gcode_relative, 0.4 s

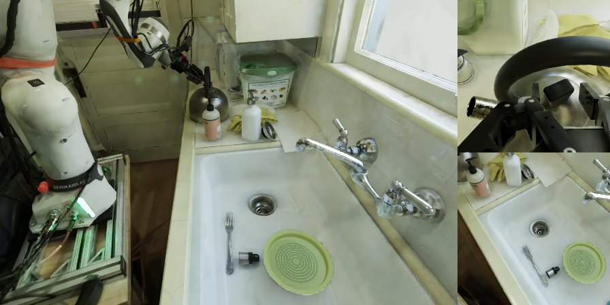R 484 393 165, 72 -22 -66, -32 -95 -4, 47. Camera 245 -604 509, 25 77 -58, 94 -34 -5

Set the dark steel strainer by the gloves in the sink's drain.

G91 G1 X-42.6 Y-6.3 Z26.2 A-0.3 B0.6 C-5.3 S46.8
